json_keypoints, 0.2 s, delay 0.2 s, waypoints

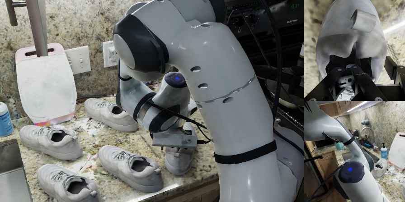R 422 -276 45, 19 -18 -96, 80 60 5, 45. Camera -130 476 883, 53 -63 -57, -77 -64 0
{"arm": {"points": [398.9, -254.4, 160.3, 396.2, -295.7, 43.1, 447.8, -257.0, 46.1]}}

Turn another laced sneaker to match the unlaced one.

{"arm": {"points": [387.1, -222.6, 231.8, 386.6, -261.0, 113.6, 432.2, -215.2, 116.2]}}
